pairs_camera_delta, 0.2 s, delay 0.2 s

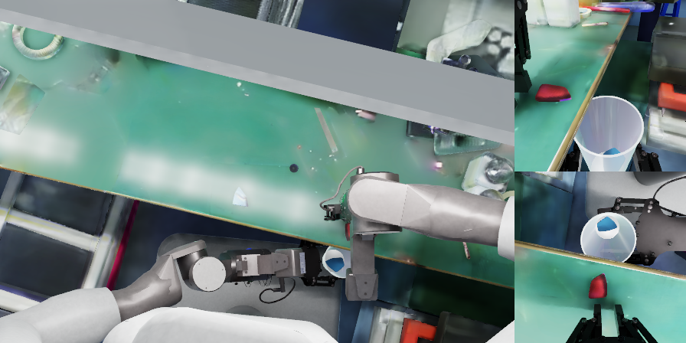R 157 76 1100, -1 12 99, -100 -2 0, 16. L 152 168 1169, 95 -1 31, 6 99 -16, 56. Camera 1113, 0 -15 -99

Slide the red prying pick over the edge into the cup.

R: position x=+8 y=-1 z=+3 rotation rx=+0.4 ry=-0.5 rz=-3.7 grip=+1 | L: position x=+12 y=+4 z=+1 rotation rx=-0.1 ry=+0.1 rz=+0.5 grip=-13
